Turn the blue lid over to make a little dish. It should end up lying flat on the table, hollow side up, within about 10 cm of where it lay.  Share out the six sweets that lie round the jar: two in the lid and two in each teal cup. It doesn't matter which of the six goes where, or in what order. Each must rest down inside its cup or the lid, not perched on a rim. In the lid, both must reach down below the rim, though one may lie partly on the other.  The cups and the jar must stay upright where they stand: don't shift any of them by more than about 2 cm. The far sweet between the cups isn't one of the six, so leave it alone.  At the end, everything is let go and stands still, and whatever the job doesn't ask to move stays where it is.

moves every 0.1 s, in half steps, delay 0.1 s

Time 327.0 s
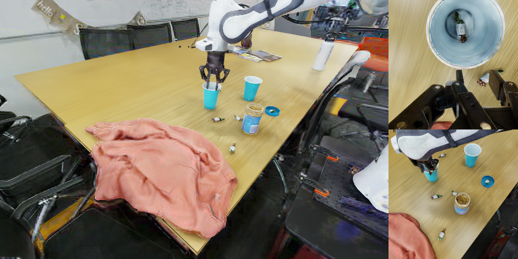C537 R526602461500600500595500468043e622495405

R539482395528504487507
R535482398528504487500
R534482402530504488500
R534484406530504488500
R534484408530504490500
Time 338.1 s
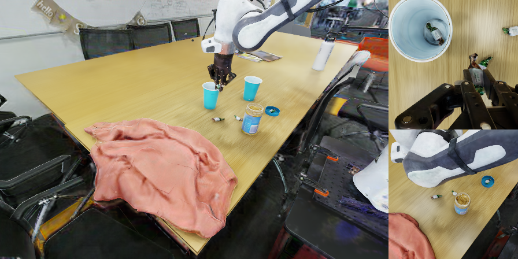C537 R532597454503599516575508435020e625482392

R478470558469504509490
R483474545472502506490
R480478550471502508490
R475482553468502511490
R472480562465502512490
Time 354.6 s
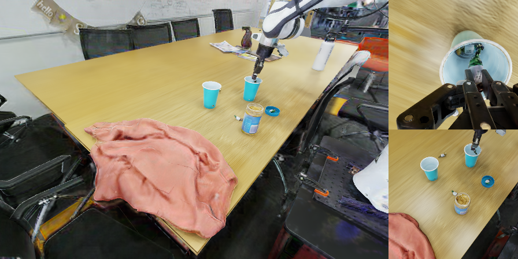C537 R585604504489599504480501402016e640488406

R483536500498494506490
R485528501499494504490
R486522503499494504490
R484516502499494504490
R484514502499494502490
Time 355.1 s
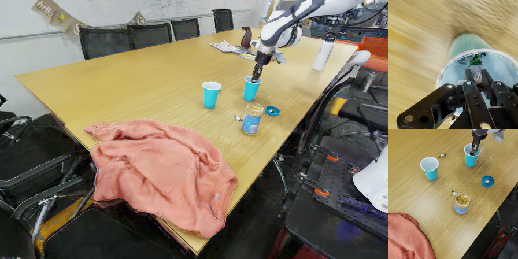C537 R584612504487599503480500402016e640491409

R486512503499494502490
R487512501499494502490
R487514501499494502490
R487510501499494502490
R487504501497494501490
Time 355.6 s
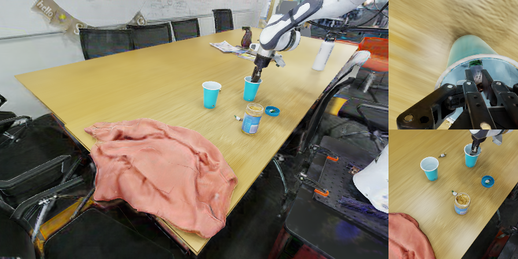C537 R584615504487599503479501402016e639492410

R487502501497494501490
R489502502497494501490
R489500502497494501490
R489500502497494501490
R489500502497494501490
R491500501
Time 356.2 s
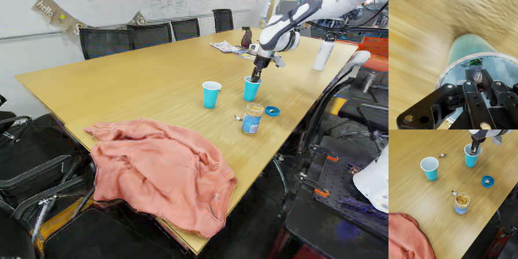C537 R583616504486599503481501402015e639493410

R493498502
R498498499
R500498500
R503496499
R503496499
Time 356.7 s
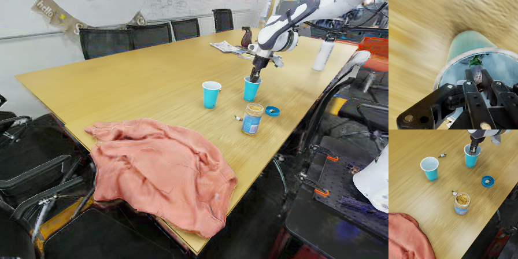C537 R582616504486599502482500402015e638493411

hold
hold
hold
R501498498500500500514
R501498498500500500508
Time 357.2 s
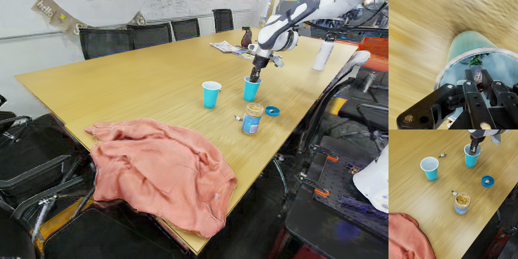C537 R582616504486599502482499402015e638493411

R501498498500500500508
R504502495
R503508493
R503508493
R503504497
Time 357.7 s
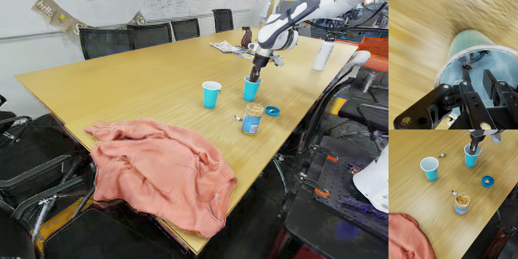C537 R582615505486599502483500402023e638493410

R503504497
R503504497
R503504497
R503504497
R503482497
R506462496
R507424494501502498500
R507388492499504497500
R493384469498510493500
R477394444497514490500
R465416424497518486500
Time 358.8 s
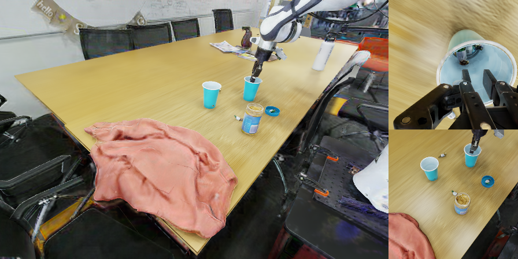C537 R583606503487599501481498402023e638489407

R458450409496520483532
R460474405496520481532
R467488408499520480529
R484490436502516484519
R487492439503516482509
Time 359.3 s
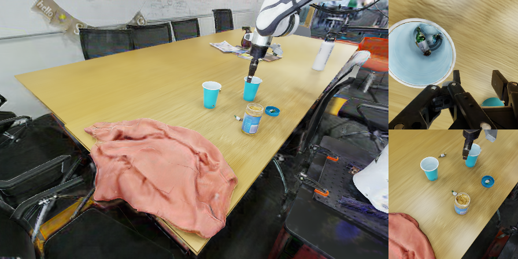C537 R573601487494600496471494404049e635483399

R487494439503518482500
R482498431502520479500
R485494445502516484500
R481496443502516484500
R481500443503516482500
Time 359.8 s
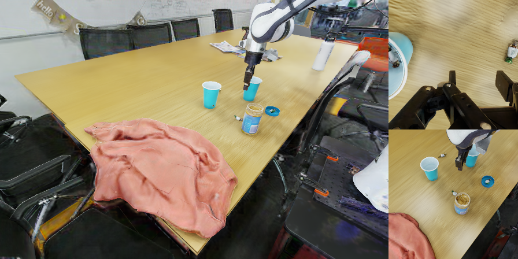C537 R568605473501600493462494408054e632481395

R478504436504518480500
R483500450505514482500
R479504449504514484500
R480510447505516482500
R479518445503518482500
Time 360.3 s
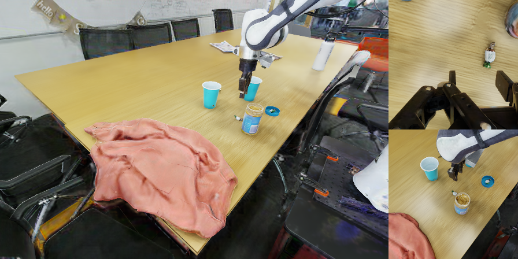C537 R563610461508599489454494411054e628481393

R480514458504514484500
R482522469506512485500
R488526482505512487500
R492528488505512487500
R491526495504510489500
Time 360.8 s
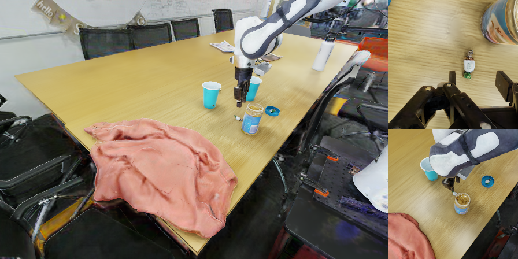C537 R560615450513598486447495415054e624482392

R491518501506508490500
R491514507507504492500
R492510514508502495500
R490508520510502495500
R491510522510502495500
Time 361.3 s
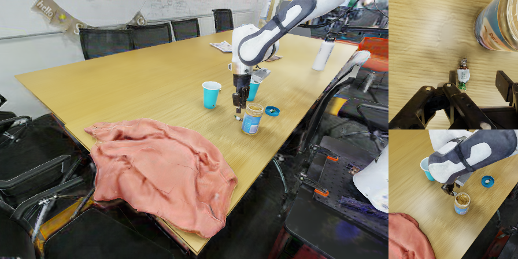C537 R561621446516597484445495417054e622485393

R489510524510502497500
R487512523511502498500
R484508524511502498500
R484502524511502498500
R484498524511500500500
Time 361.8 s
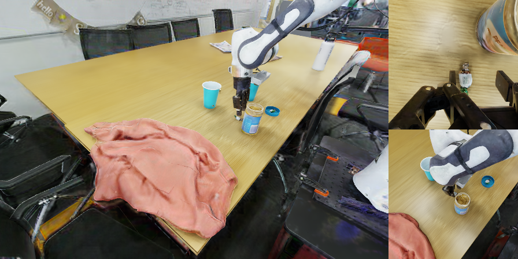C537 R562624446517597483444496417054e621486394

R484494526511500500500
R484494526511500500500
R484494526511500500500
R485494522509500499500
R488496515507500498500
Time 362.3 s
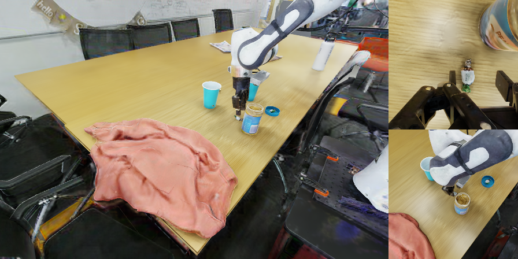C537 R561623448517598486444498417054e621486394

R493500508
R497502503
hold
hold
hold
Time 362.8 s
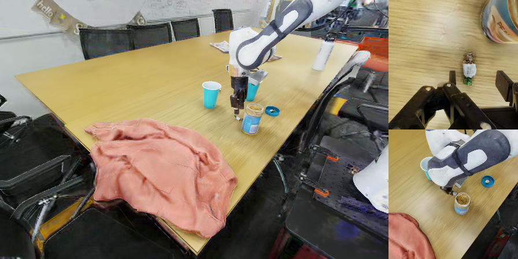C537 R559623449518598488444500417054e620486394

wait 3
R501516498
R503530499
R503540497
R503534497
R503532497
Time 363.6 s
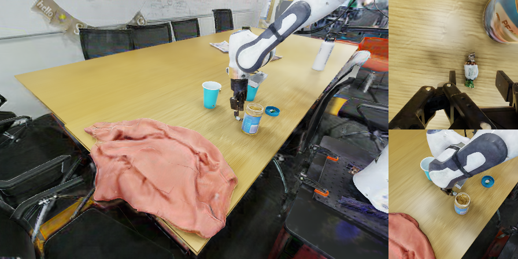C537 R560626449518598488445500417054e619488395

R503526499
R503522499
R502520501
R502514501
R502516501
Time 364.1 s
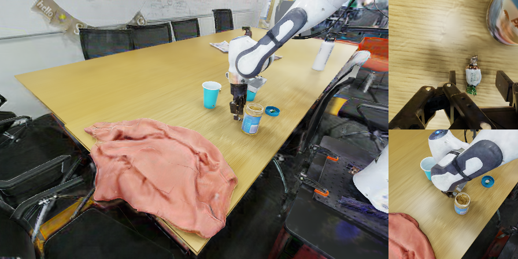C537 R560631449518598488445500417054e618490397

R502516501
R500514500
R500510500
R500508500
R500504500
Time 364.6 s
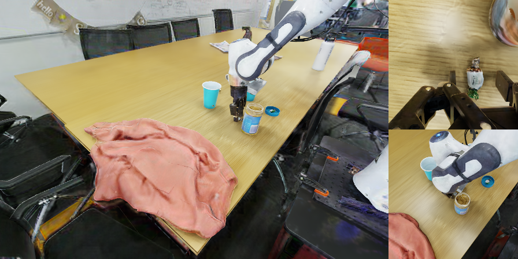C537 R560634449518598488445500417054e618491398

hold
R499502502500502500460
R499502502500502500460
R500502500500502500460
R500502500500500500460
